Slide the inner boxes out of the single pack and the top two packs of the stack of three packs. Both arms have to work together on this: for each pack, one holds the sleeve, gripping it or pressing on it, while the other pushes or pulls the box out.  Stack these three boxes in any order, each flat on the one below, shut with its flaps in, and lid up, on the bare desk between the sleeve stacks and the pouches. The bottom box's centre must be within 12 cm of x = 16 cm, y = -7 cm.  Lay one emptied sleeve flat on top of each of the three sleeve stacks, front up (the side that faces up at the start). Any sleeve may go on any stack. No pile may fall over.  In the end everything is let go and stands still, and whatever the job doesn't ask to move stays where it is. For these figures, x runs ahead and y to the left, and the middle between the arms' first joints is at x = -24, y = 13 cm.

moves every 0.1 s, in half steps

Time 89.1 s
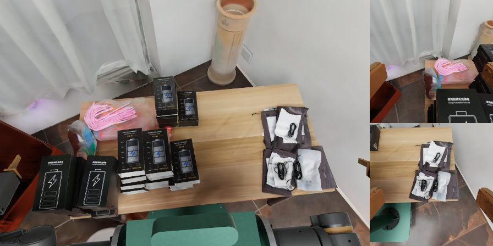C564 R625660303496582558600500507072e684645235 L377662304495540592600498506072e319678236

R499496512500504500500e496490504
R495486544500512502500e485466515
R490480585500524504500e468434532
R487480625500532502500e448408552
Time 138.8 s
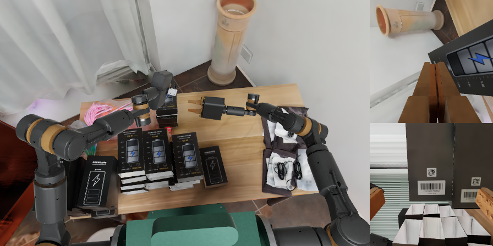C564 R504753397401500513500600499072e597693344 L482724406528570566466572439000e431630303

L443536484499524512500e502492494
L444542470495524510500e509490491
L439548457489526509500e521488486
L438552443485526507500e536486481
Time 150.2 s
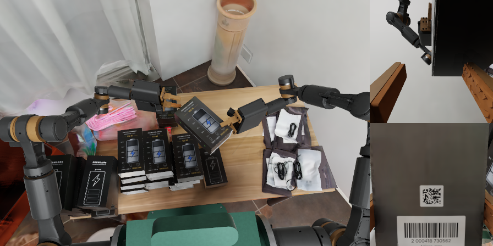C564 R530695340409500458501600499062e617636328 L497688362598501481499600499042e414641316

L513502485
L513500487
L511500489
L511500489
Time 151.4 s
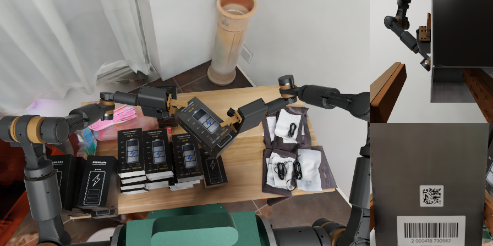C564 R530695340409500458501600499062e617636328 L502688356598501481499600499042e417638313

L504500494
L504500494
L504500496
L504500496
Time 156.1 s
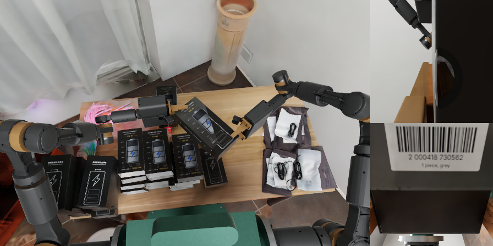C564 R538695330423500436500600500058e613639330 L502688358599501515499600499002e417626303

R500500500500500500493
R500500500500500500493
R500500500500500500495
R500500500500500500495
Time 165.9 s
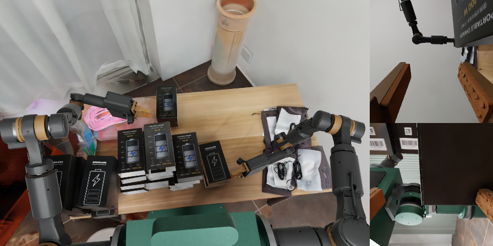C564 R548764317408501461501600501072e619687343 L469705360597507477495599510033e411648320

R485500489 L500500500500500500490
R510488503 L500488502500496500490
R527480512 L500478502500492500490
R531458514 L500464502500488500490
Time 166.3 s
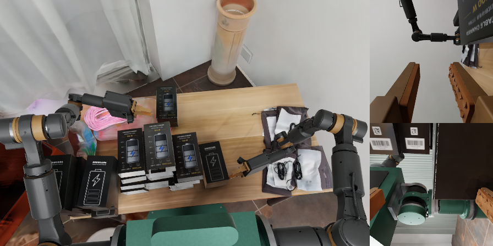C564 R549760317408501461500600501072e620684343 L469702361598507481494599510020e411645319

R531438514 L500458502500486500490
R517462509 L500474500500492500491
R504492502 L500492500500500500493
L500500500500500500495
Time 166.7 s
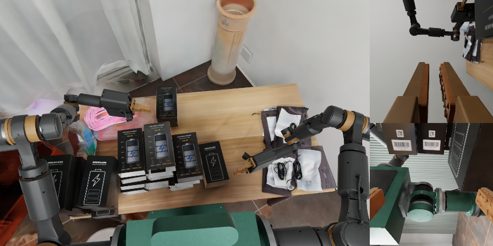C564 R552753319408500461500600502072e623677342 L468697361599507486494599509006e411640316

L500500500500500500495
hold
hold
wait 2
R496514554522506496500e498488500
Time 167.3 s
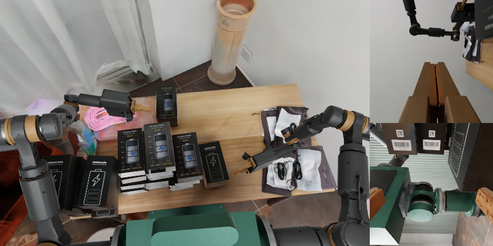C564 R553754321407503462501600505072e623676342 L468697361599507486494599509000e411640316

R490528662567518491500e492464497
R490516682573520491500e490462495
R495500588535510495500e494480498
R499498516506502498500
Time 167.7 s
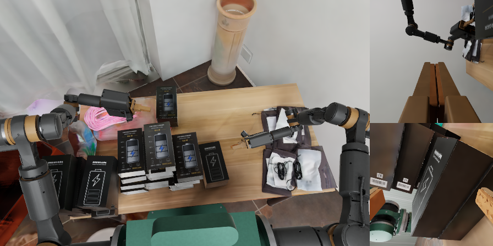C564 R551757347405519477508591539072e621671341 L468697361599507486494599509000e411640316

hold
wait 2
R487506513498502500500e492508503
R450524550494512500500e473530510
R405540593488526501500e453558516
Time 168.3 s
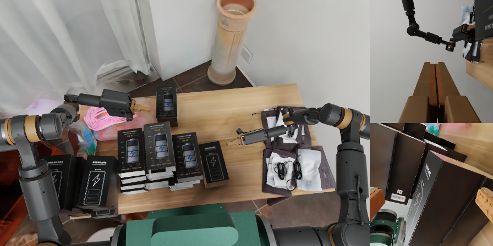C564 R543761355403518483512593535072e617676342 L468697361599507486494599509000e411640316

R371544619481536507500e435578515
R352538627473540514500e425592510
R354526623468540520500e426596502
R374512607468540524500e432584495
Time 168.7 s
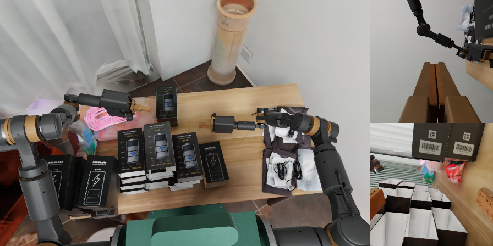C564 R513768383401507512508599511072e603694344 L468697361599507486494599509000e411640316

R406504579472532522500e446566492
R447502544483518515500e466542493
R481500515494506506500e486516497
R496502502
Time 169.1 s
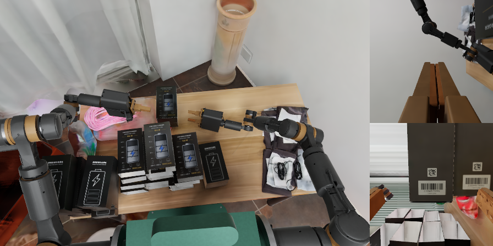C564 R504768392403500524500600499072e596702343 L468697361599507486494599509000e411640316

hold
hold
hold
L502512506498498504500e504502500
L508546521491492517500e518508503
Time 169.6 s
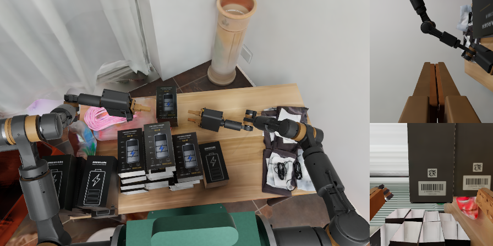C564 R504768392403500524500600499072e596702343 L469700362599510488490599507000e413641316

L513590539483486535500e536516507
L512620555478480549500e549524510
L503640566476474554500e558530508
L490646573476468556500e564538509
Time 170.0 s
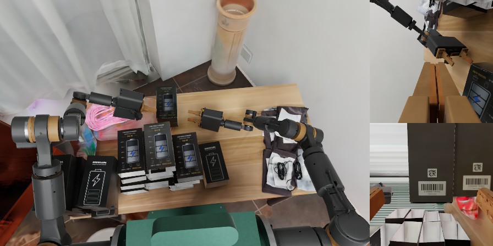C564 R504768392403500524500600499072e596702343 L470723374591540499460591489000e421645318

L480640577480462557500e568540505
L472624576486460553500e566538501
L469600572493462546500e560538499
L471574562497466536500e550534498
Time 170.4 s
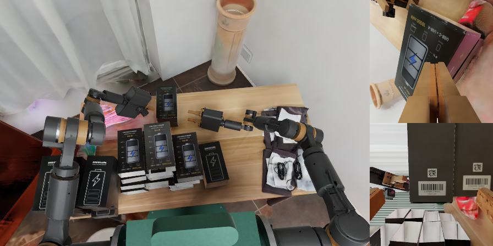C564 R504768392403500524500600499072e596702343 L463752393563576519435564460000e436654318

L478550547500474526500e538526497
L488528525501486514500e522516498
L497510508e508508501
hold
